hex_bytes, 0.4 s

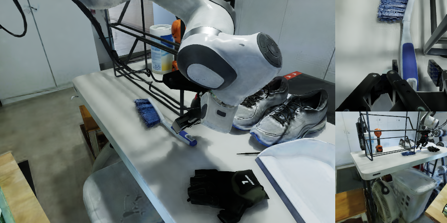R 37 393 538, -39 80 45, 78 3 63, 49. Camera 437, -1 53 85, 100 3 0

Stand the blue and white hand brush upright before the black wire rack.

7D27F78967FA8087FA702
